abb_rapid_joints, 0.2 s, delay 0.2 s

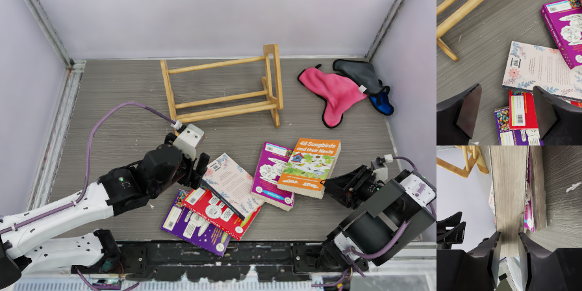R joints -54 76 35 -66 -62 -19, 176 -299 112, 63 64 -44, -32 -30 -90, 22. L joints -58 60 45 -17 -21 -10, 216 62 188, 72 -49 -50, -57 -82 -2, 66. Camera -173 -11 966, 49 1 -87, -1 -100 -2
T_ROB_R: MoveAbsJ [-54.4,76.4,34.5,-65.9,-62.4,-19.2], vmax, fine, tool0;
T_ROB_R: g_MoveTo 21.9;
T_ROB_L: MoveAbsJ [-58.0,59.6,44.6,-16.6,-20.9,-10.5], vmax, fine, tool0;
T_ROB_L: g_MoveTo 65.8;

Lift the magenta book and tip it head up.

T_ROB_R: MoveAbsJ [-48.5,75.0,61.5,-72.4,-39.9,-17.8], vmax, fine, tool0;
T_ROB_R: g_MoveTo 0.0;
T_ROB_L: MoveAbsJ [-77.2,82.2,45.4,10.1,-31.4,17.8], vmax, fine, tool0;
